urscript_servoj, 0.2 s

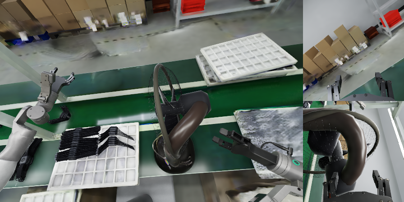R joints 70 117 -114 -94 -67 -47 -79, 232 -391 337, 59 80 -1, 1 1 100, 71. L joints -23 45 28 -95 -20 13 11, 644 267 335, 99 -14 1, -12 -85 -51, 71. Camera 121 -220 761, 54 7 -84, -6 -99 -13
servoj([1.2279, 2.0393, -1.9924, -1.6472, -1.1742, -0.8250, -1.3863]) # right
rq_move(5) # right
servoj([-0.4033, 0.7835, 0.4939, -1.6538, -0.3516, 0.2220, 0.1964]) # left
rq_move(3) # left

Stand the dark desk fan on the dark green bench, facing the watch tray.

servoj([1.3087, 2.0554, -2.0291, -1.6334, -1.2040, -0.8557, -1.3900]) # right
rq_move(0) # right
rq_move(0) # left
